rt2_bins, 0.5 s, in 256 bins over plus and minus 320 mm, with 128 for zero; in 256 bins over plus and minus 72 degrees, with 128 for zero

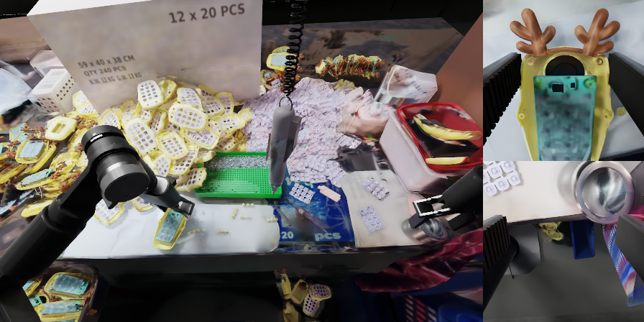R 444 -428 96, -5 -1 -100, -3 -100 1, 75. L 495 175 19, 9 -3 -100, -23 -97 1, 62. Camera 262 -34 597, 57 5 -82, 4 -100 -4

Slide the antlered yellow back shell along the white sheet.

0 128 128 128 128 128 128 1 130 127 128 128 128 135 66
